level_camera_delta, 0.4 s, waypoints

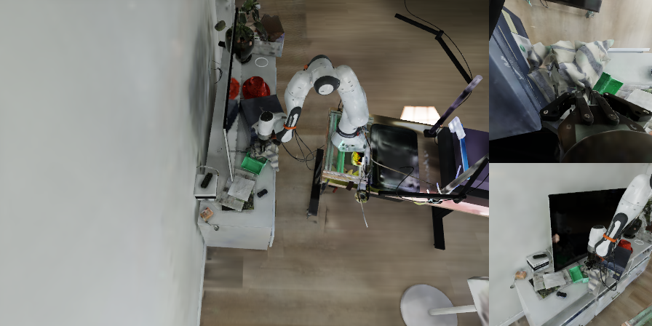R 113 1723 1102, -3 100 0, -7 0 -100, 19. Camera 2320, 0 87 50, 100 0 0

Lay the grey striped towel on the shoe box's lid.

R513473508500500496481
